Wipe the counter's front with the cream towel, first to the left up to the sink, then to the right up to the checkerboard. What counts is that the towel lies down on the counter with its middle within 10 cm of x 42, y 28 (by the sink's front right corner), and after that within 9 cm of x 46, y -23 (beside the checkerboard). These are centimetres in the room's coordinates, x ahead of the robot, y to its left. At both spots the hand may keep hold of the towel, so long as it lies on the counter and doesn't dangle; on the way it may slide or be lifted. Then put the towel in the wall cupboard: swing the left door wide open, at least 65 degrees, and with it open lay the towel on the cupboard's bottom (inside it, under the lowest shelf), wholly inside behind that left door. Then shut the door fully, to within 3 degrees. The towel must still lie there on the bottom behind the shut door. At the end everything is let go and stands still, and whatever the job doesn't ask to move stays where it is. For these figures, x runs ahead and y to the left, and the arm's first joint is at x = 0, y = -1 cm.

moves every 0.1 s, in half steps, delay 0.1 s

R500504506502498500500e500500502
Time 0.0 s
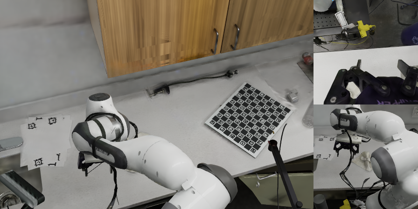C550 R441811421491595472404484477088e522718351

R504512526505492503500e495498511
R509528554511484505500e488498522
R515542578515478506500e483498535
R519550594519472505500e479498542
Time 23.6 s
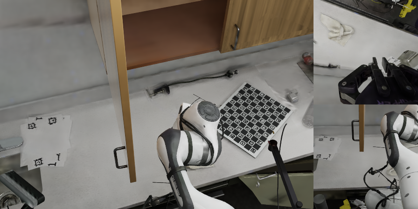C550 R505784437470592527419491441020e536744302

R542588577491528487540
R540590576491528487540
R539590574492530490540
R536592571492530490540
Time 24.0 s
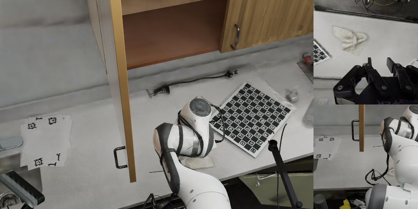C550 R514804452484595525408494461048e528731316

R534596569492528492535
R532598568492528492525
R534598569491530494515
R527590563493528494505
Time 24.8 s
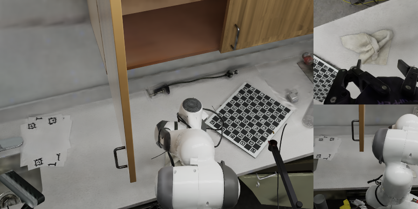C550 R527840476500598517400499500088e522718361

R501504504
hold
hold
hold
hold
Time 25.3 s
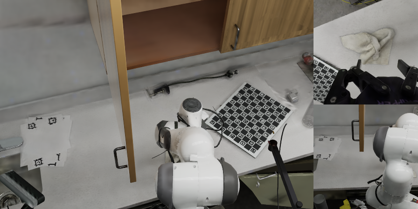C550 R527841477500598517400500502088e522718364

hold
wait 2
R499520504
R498540508
R497584518
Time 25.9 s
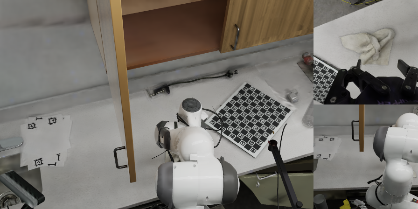C550 R527843477500599517400500502088e522718367

R498610522
R500612523
R500592523
R500558516500500500460
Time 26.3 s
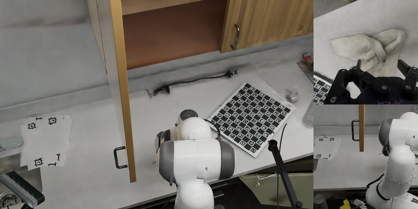C550 R527864480500599517400500502088e523722385

R501544511500500500460
R502522507502500500460
R501508504502500499460
R500498500500500500460
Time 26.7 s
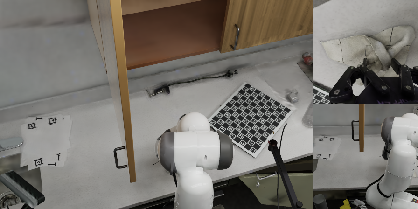C550 R527872483500598517400500502059e524725394

R499500496498500500460
R500502498500500500460
R500502498500500500460
R500502498500500500460
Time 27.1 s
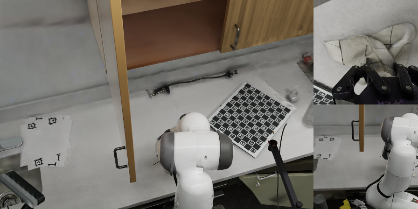C550 R527872483500599517400500502050e524725393

R501480496
R501460496
R500416492
R499388487
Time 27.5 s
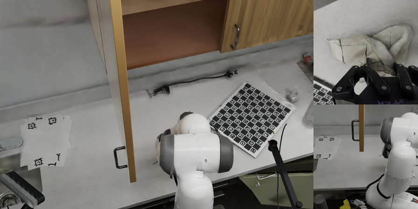C550 R527866482500598517400500502050e524723388

R502366486504498501490
R503364486506498501490
R505368489510498501490
R504366493512498501490
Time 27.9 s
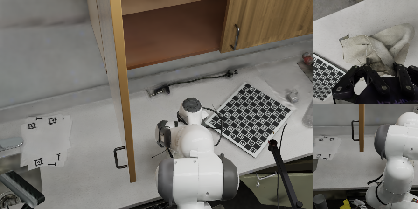C550 R527839480500598521400500501050e522718365

R505364497516496502490
R507364498518496503490
R508366500520496503490
R506368500522494502490
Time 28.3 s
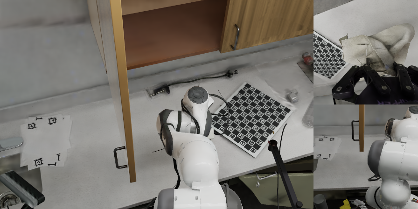C550 R529810480498594534400499498050e522720344

R508366502522494502490
R508368500522496502490
R508366500520496503490
R506366500520494503490
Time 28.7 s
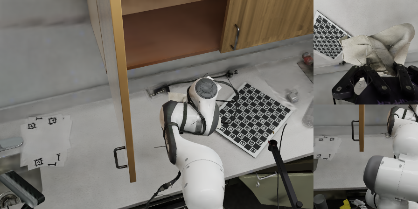C550 R531782481496587550400499494050e523723330

R506364501520494501490
R508366502522494502490
R508366502522494503490
R508366500522494503490
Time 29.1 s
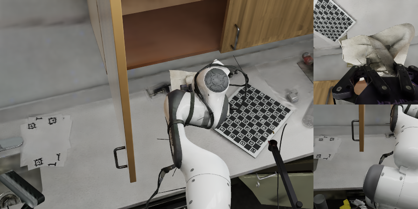C550 R532753481493577563401499490050e524726324

R508364502520496501490
R506364501520496501490
R506372501520494501490
R508380502518494503490
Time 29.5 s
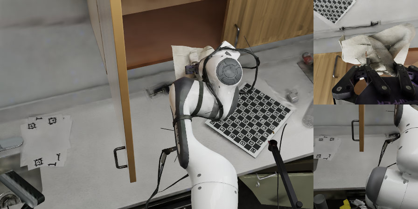C550 R534724481490566575401500487050e526727323

R505414503512496501490
R503442503508498500490
R500476502
R500490500
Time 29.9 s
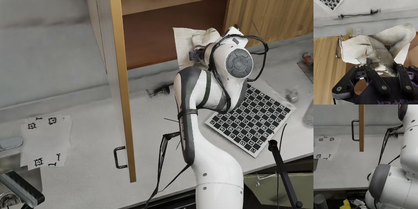C550 R535708482487559580401500484050e528726325

hold
hold
hold
R494500517
R489500534
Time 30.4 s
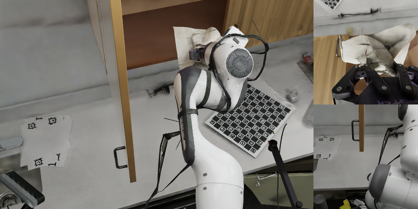C550 R535708482487559580401500484050e528725326

R479502575
R471502598498500501490
R464504617
R465500621498502500490
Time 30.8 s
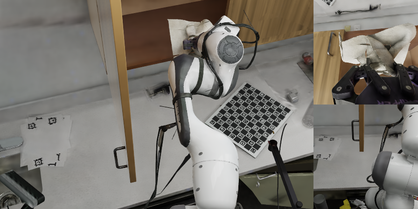C550 R530709498487560579401500483050e527721338

R463502621498502500490
R460506618496500499490
R463514596496500499490
R465522574494502499490
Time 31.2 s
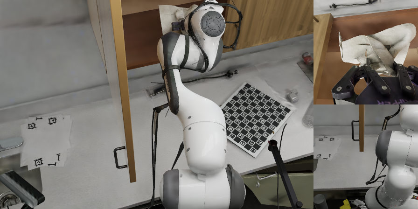C550 R522712522487562578401500483050e525718360

R462532550494502499490
R460538543494502499490
R459544541494500499490
R461544542494502499490
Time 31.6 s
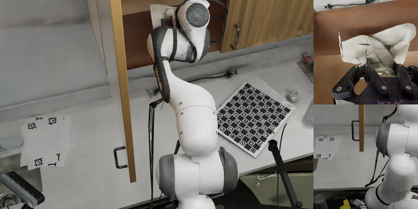C550 R513720534487565575401500483050e523719373

R460544543494502500490
R460546543494502499490
R461546542492500498490
R461544540492502498490
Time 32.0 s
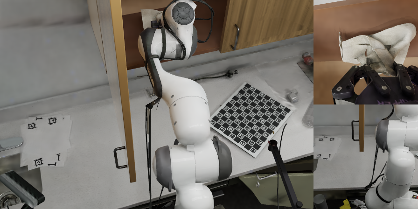C550 R504730542488569571401500483050e520721382

R467534533494502499520
R475526527496502499520
R489510512498502500520
R499502504500500500512
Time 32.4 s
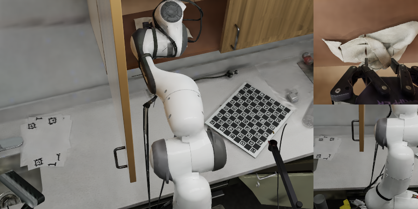C550 R497738548488572568401500484063e518723389

R504498499
R502500499
hold
hold
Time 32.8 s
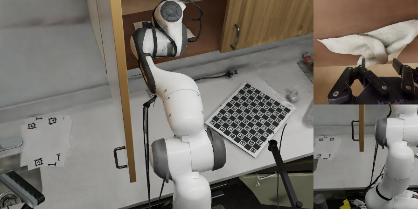C550 R497738549488572568401500484070e518724389

R506486485502502500500
R509472473506502500500
R517450451510500501500
R519440441512500501500
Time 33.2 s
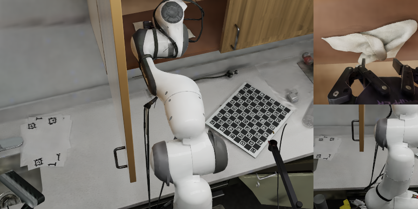C550 R498733545489570571401500484070e519722385

R522440431512500503500
R518444430512498503500
R517450416512496501518
R521450400512496501518
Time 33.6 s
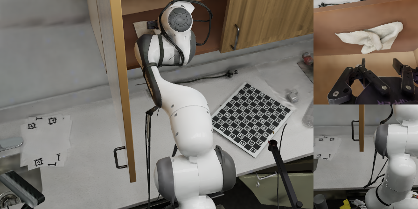C550 R502720531487563577401500483071e522719368

R520458389510496502515
R519464391510494502505
R513478425506494501500
R508484451
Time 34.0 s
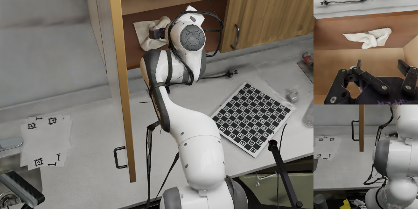C550 R506710509484557581402500480088e526719348

R502496484
hold
hold
hold
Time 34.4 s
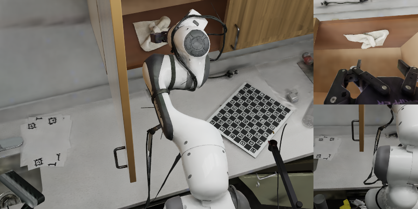C550 R507709505483557581402500479088e527720343

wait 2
R499494481502498500500
R497490462504496501500
R494484418504490501500
R493484391504488501500
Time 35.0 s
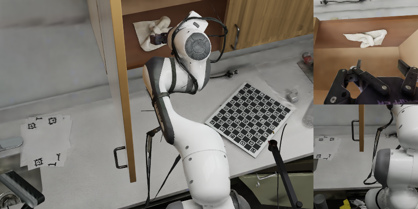C550 R506707499481555581403500477088e528721338

R492480370503486503500
R491480366503486503500
R490480368505484503500
R490478368505484503500
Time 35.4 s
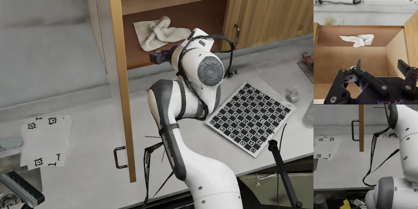C550 R504702473472552581405500467088e534730318

R488478367507484504500
R488478367507482504500
R488478369509482506500
R487478371509480506500
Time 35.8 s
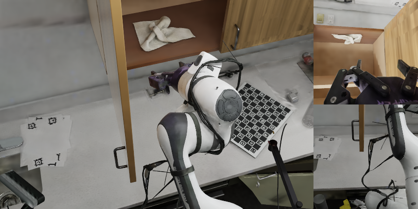C550 R502696445461546580410499456088e541744303

R486476370511480507500
R484478370511480507500
R483478372513478507500
R481476371512478509500
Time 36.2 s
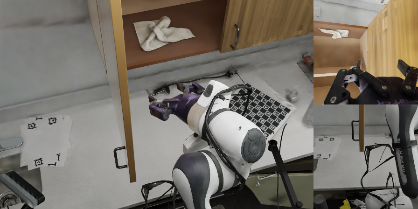C550 R499690417447536576418499443088e549760294

R483478382512478509500
R483480388510480509500
R471486418509488506500
R461490441507494506500
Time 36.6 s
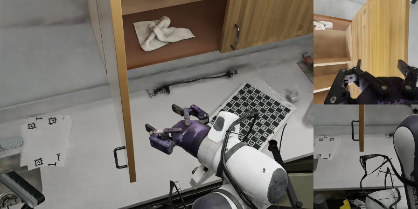C550 R496684393433526570427500431088e555772290

R432496468507502506500
R412498480506506508500
R416502505505508505500
R436502525505506505500
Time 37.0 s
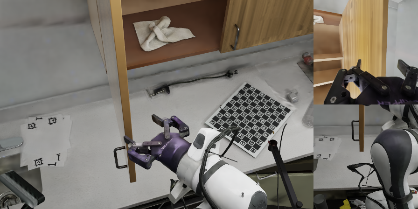C550 R481683385433519572427500432088e553776288

R466500551
R480500563
R504500549
R521498524
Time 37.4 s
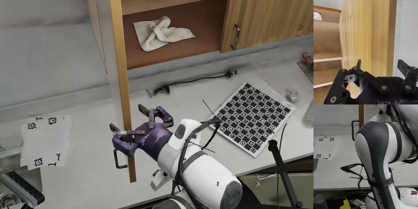C550 R474683396434517573426500433088e549772288

R546502506500502498500
R558508509
R580510518497504497500
R597514525497506497500
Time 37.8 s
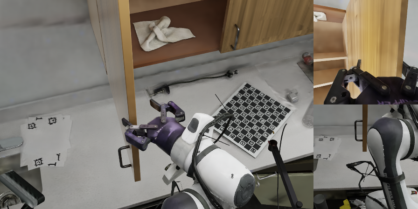C550 R484683399435517574425500434088e551772288

R611514534495508495500
R616514540495510495500
R615514550495510495500
R614514556495510497500
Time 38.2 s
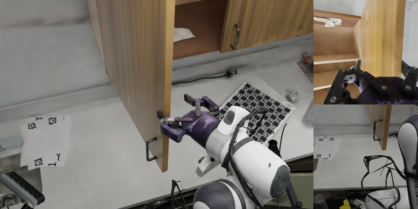C550 R507686407440521577421500438088e554772290

R607514565495510497500
R606512570495510495500
R598514577495510495500
R595514580495510497500
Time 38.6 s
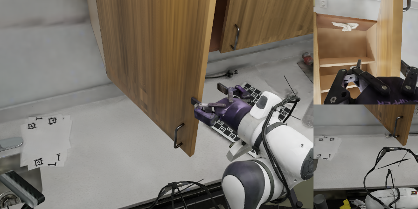C550 R530689421446525580417500444088e557767293

R589510587497508497500
R586510592497510497500
R578510600495510497500e509440548
R573512603495510497500
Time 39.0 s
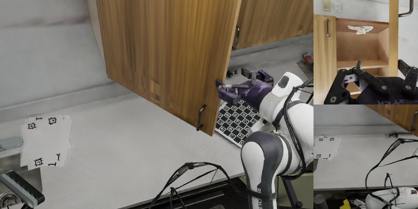C550 R548692439452528583413499450088e559757301

R566510606495510497500
R561510608497510497500
R553510615497510497500
R548510618497512497500
